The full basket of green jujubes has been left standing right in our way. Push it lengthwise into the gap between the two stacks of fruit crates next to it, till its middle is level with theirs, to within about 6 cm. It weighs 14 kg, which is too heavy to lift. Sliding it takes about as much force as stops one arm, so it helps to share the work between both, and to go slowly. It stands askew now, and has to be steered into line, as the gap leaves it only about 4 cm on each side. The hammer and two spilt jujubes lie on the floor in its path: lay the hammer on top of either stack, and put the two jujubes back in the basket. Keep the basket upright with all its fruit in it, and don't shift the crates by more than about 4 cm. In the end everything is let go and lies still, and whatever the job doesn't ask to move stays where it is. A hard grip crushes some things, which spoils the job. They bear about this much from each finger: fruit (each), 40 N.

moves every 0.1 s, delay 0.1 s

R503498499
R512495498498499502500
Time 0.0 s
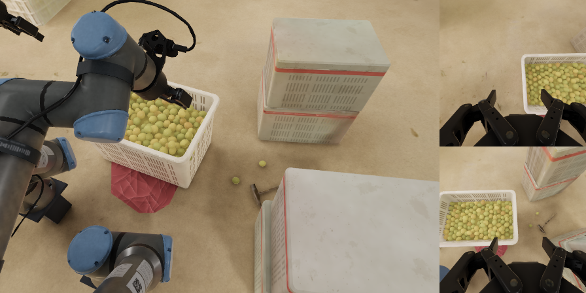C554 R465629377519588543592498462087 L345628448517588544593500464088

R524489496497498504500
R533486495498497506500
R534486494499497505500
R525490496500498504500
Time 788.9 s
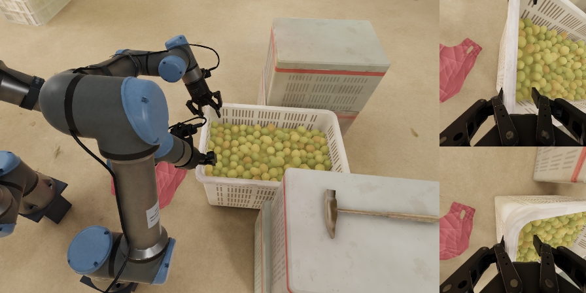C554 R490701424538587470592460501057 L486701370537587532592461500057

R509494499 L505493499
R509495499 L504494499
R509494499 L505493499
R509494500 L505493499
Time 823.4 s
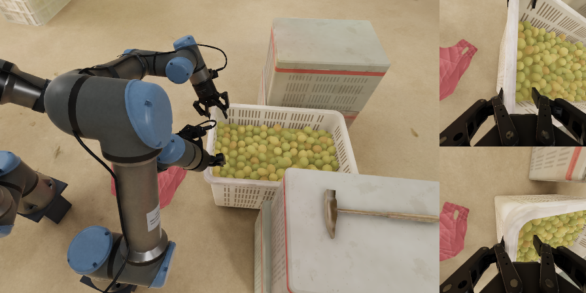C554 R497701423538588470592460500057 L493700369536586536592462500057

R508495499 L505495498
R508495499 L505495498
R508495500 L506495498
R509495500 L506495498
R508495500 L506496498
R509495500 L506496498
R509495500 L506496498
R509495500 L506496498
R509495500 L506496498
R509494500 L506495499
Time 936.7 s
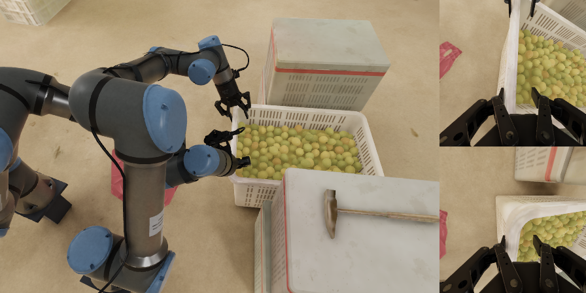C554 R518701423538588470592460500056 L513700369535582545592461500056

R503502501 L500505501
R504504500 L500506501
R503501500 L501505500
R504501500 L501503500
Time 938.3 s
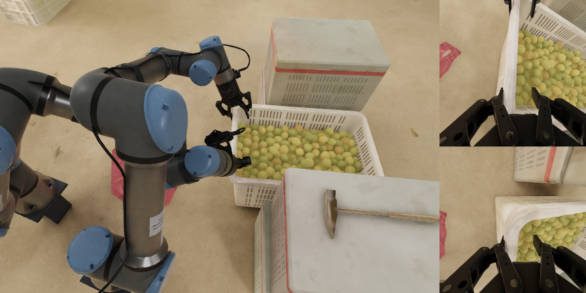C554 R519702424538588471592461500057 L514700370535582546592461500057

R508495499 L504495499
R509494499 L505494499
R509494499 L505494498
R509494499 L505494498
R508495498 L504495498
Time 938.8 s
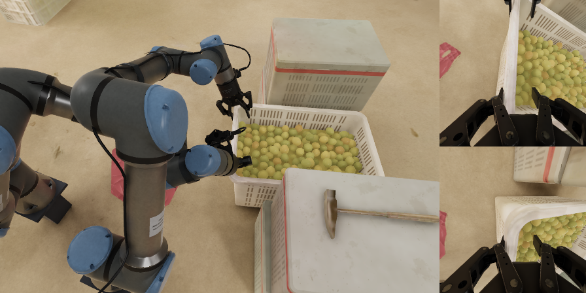C554 R519701424538588471592461500057 L514700370535582546592461500057

R508495498 L504494498
R508495498 L505495498
R509495498 L505495498
R509495498 L505495498
R509495498 L505495498
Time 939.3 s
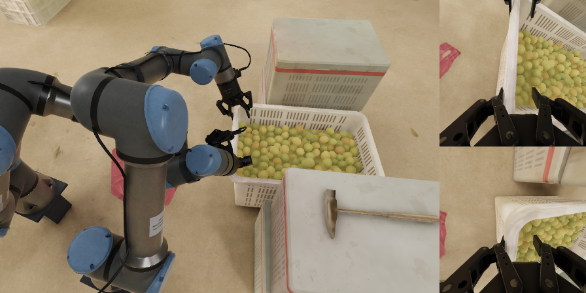C554 R519701424538588471592461500057 L515700370535582546592461500057

R509496498 L505495498
R509496498 L505496498
R509496498 L505496498
R509496498 L505496498
R509496498 L505496498
R509496498 L505496498
R509496498 L506496498
R510496498 L506496498
R510496498 L506496498
R509496498 L505496498
R500500500500500500500 L500500500500500500500
R500500500 L500500500
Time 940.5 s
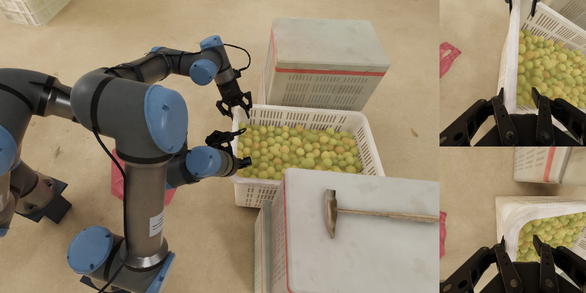C554 R519701423538588471592461500056 L514701370534582545592462500056

R496498501
R497497501 L500503500
R496499501 L500502500
L500502500
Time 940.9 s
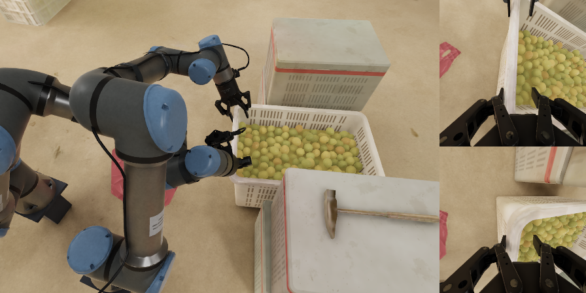C554 R518701424538588471592461500056 L514700370535582546592461500056

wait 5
R502501499500500499500 L500501500
R503501499500501498500 L500501500500500498500
R504501499 L500502500
R503501500 L499502500
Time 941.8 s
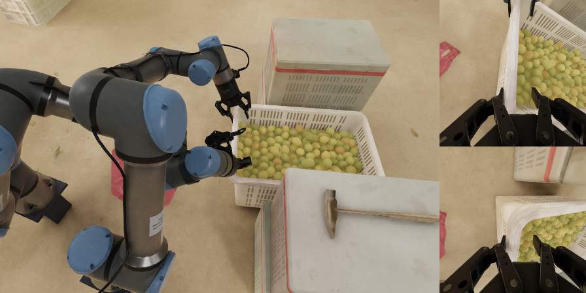C554 R518701423539587470591459500056 L514701370535582546592460500056

R503503499 L500501500
R504503499 L500502500
R504502499 L501501500
R504502499 L501499500
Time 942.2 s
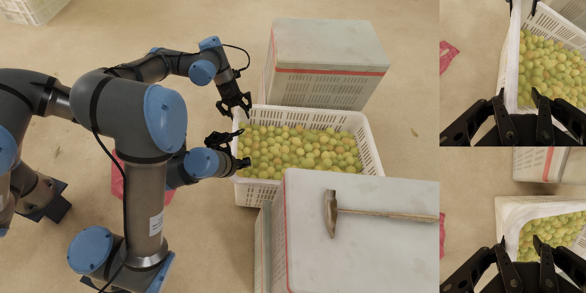C554 R519701423539587471591459499056 L514702370536581546592460500056

R504501500 L502497500
R505500500 L502497499
R505499500 L502496499
R506499499 L502497499
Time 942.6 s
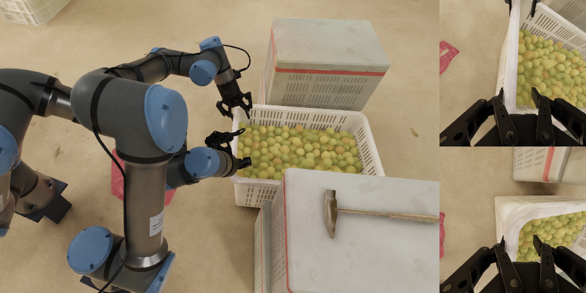C554 R519702423539587470591460500056 L515701370536582546592460500056

R506498499 L502497499
R507498499 L503496499
R507497499 L503496499
R508497499 L503495499
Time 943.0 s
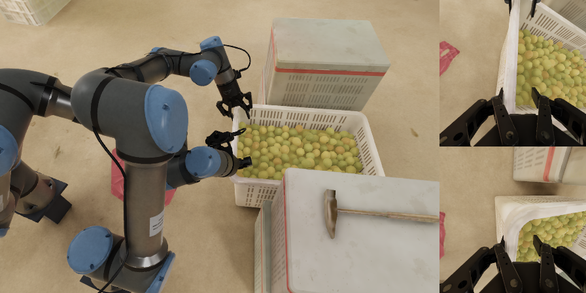C554 R519702423538587470592460500057 L515701370535582545592461500057

R508496499 L503495499
R508496499 L504494499
R508495499 L504494499
R509495499 L504493499
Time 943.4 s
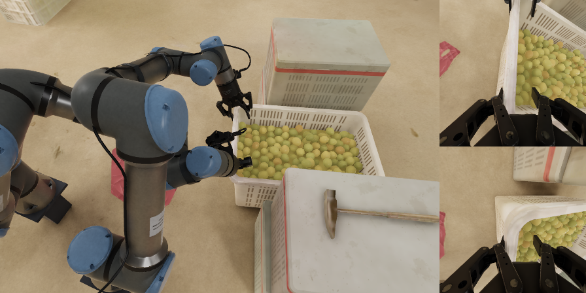C554 R519702423538588470592460500057 L515701370535582545592461500057

R509495499 L504493499
R509494499 L504493499
R509494499 L505492499
R510494499 L505492499
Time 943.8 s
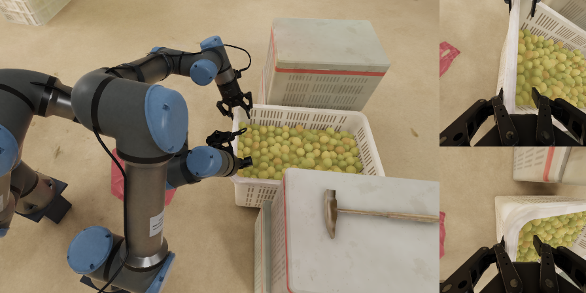C554 R520701423538588470592460500057 L515701370535582545592461500057

R509494499 L505492499
R509494499 L505492499
R509495498 L504493498
R509495498 L505493498
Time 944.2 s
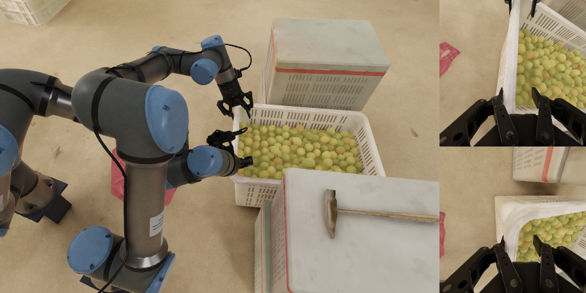C554 R520701423538588470592460500057 L515700370534582546592461500057

R509495498 L505493498
R509495498 L505493498
R509495499 L505493498
R509495499 L505493498
R509496499 L505494498
R509496498 L505494498
R509496498 L505494498
R509496498 L505494498
R510496498 L505494498
R510496498 L505494498
R510496499 L505494498
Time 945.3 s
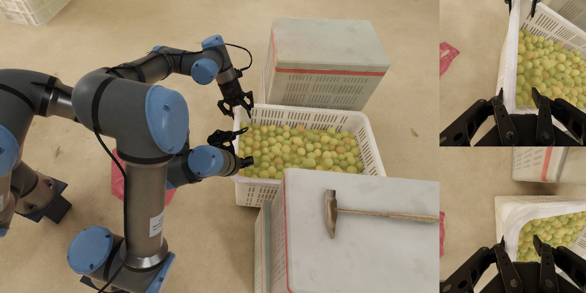C554 R521701423538588470592460500057 L516700370534582546592461500057

R510496499 L505494498
R510496498 L506494498
R510496498 L506494498
R510496498 L506494498
R500500500500500500500 L500500500500500500500
R500500500 L500500500
L498502500
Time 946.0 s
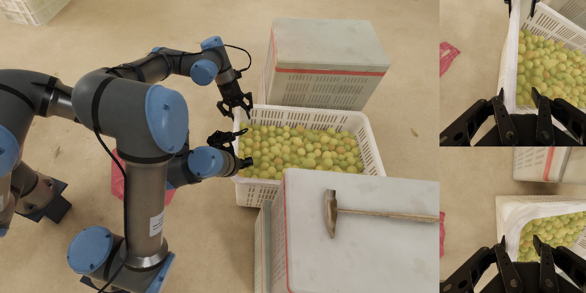C554 R520702423538587470592460500056 L515701370534582546592462500056

L492502501
L496498502
L497498501
L501498500
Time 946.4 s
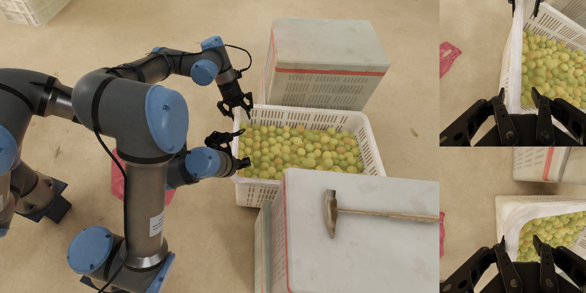C554 R520701423538588470592460500056 L514702370534582546592462500056

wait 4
R501500500 L501499500
R501501501 L503499500500500498500
R501501501 L504499500
R502502502 L504501499
R502502501 L502502499
